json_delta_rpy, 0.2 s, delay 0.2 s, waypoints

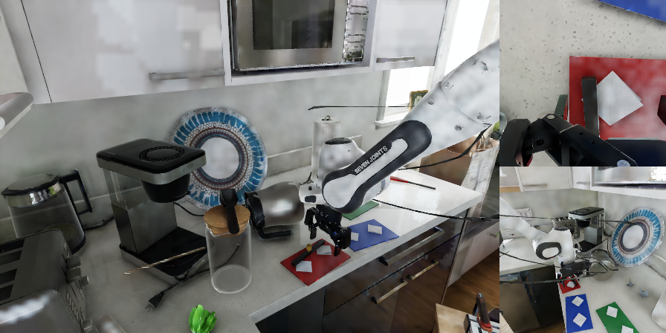R 463 -170 18, 4 -2 -100, -93 37 -5, 88. Camera 281 533 576, 49 -78 -38, -85 -52 -3

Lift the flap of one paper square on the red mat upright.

{"arm": {"position": {"x": 8.6, "y": -3.2, "z": -4.4}, "rotation": {"roll": 0.2, "pitch": -0.4, "yaw": 1.1}}}
